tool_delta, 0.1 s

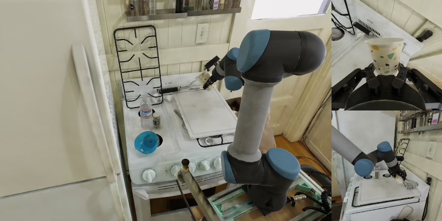R 254 672 1087, -27 85 46, 69 -16 71, 67. Camera 831, 0 62 78, 100 0 0

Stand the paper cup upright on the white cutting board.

R482496492521539497499
